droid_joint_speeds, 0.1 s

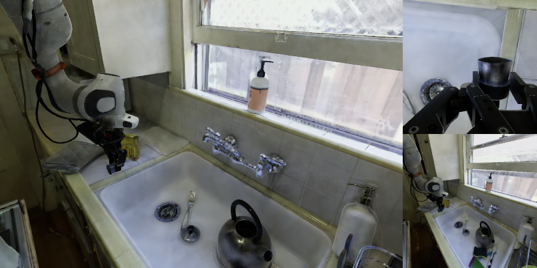R joints 22 15 5 -144 0 153 19, 380 206 70, -12 -3 -99, -13 99 -1, 41. Camera 174 -527 575, 59 67 -46, 76 -65 2

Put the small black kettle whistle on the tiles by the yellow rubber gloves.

[0.36, 0.26, 0.12, 0.32, -0.02, -0.02, 0.65, 0.98]
